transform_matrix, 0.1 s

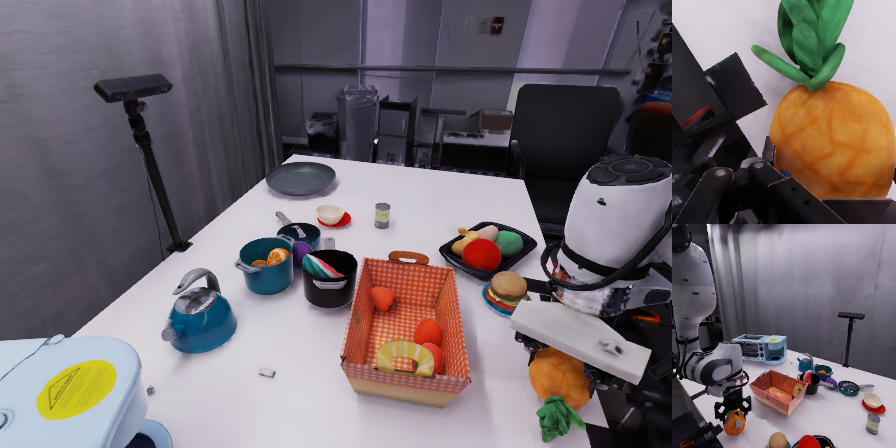R 300 68 42, -11 -2 -99, 89 -45 -9, 76. Camera 518 512 525, 27 -81 -51, -95 -32 0
matrix: 0.441 0.890 -0.111 0.300 0.895 -0.446 -0.024 0.068 -0.071 -0.089 -0.994 0.042; gripper: 0.076

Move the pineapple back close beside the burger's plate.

matrix: 0.449 0.887 -0.109 0.301 0.891 -0.454 -0.018 0.066 -0.066 -0.089 -0.994 0.062; gripper: 0.037
